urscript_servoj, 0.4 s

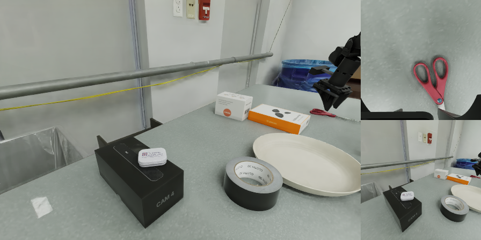R joints -57 131 104 -48 -7 -31, 252 -393 53, 25 -16 -96, -43 -90 4, 57. Camera 280 565 317, 59 -69 -42, -76 -65 0
servoj([-0.9955, 2.2815, 1.8082, -0.8297, -0.1201, -0.5430])
rq_move(59)

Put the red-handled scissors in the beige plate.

servoj([-1.0515, 2.5141, 2.1734, -1.0919, -0.1796, -0.8646])
